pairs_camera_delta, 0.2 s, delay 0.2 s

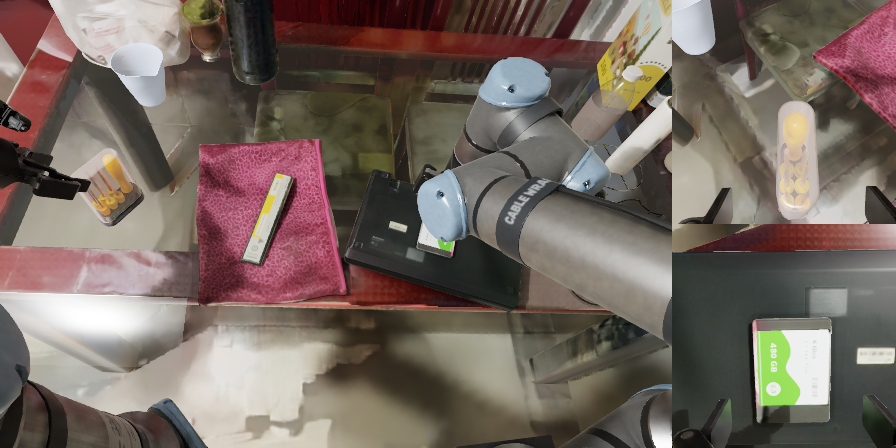R 208 -20 794, -5 50 86, -96 -27 10, 87. L -449 -85 720, 26 0 97, 84 50 -22, 88. Camera 762, 6 -50 -86

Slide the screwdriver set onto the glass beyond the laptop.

R: position x=+0 y=+0 z=+0 grip=+1 | L: position x=+5 y=+3 z=+21 rotation rx=-0.2 ry=+0.1 rz=-0.1 grip=-1
